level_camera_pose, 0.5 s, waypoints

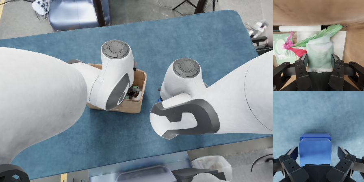R 131 713 224, 0 100 -1, -19 -1 -98, 85. L -47 688 267, 0 100 1, 99 0 -15, 49. Camera 758, 1 92 39, 100 -1 0
R533678306500600499481499402085 L488672317500600501599500485049

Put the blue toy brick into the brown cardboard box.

R533681307500600500480500402021 L489676319500600500599500486068
